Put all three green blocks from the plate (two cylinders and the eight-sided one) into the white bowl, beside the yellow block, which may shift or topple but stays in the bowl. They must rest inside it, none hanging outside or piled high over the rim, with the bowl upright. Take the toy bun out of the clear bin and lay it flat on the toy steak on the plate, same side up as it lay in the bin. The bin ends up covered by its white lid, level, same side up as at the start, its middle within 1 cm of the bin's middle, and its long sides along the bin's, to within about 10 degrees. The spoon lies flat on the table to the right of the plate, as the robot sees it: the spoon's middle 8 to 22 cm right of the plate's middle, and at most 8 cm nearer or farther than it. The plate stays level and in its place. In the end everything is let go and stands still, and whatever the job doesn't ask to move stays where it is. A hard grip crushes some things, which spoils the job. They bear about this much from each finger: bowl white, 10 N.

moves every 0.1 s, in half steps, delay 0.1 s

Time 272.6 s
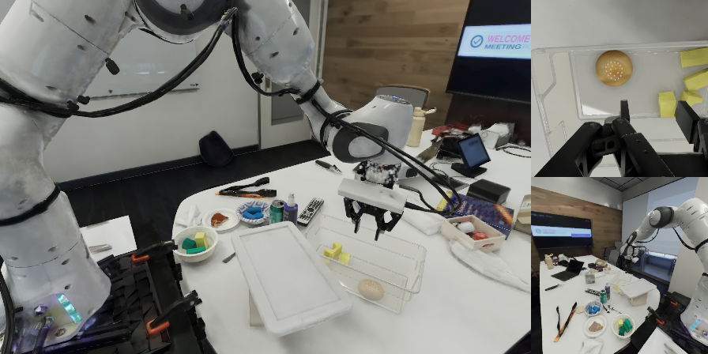C527 R565618396502600503418500557048e467488369

R513512492495494505500
R509512491493496505500
R507512491493496505500
R505510493493496505500
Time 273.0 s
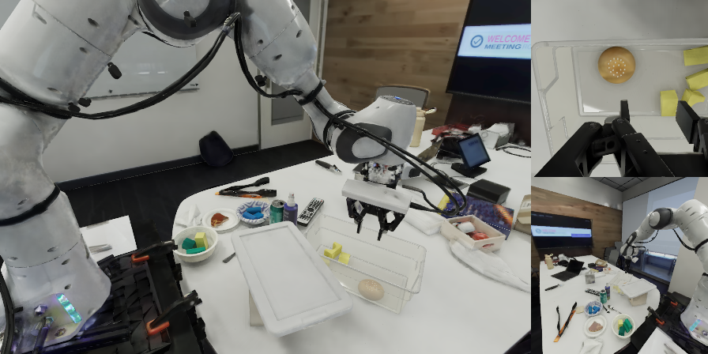C527 R567618396502600503416500555048e468490369

R505510493495496505500
R505508493
R503506495
R502504498
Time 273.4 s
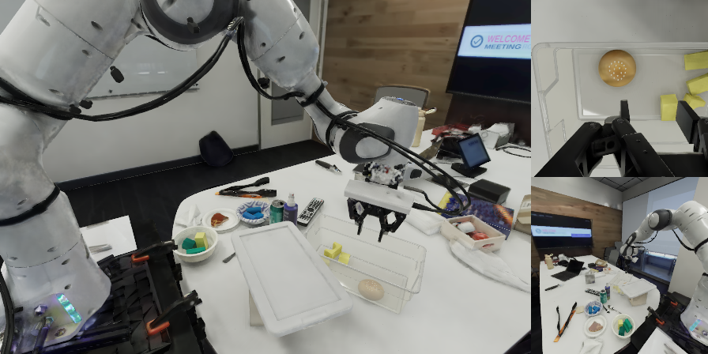C527 R567619395500600501415499553048e469491369

hold
hold
hold
hold
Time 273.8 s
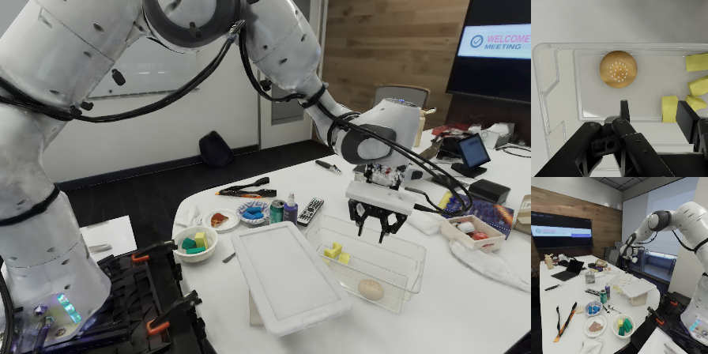C527 R568619395499600501415499553048e470492369

hold
R507516495500502500539
R517534491500502500539
R529560489500502498537
R539582488500500498528
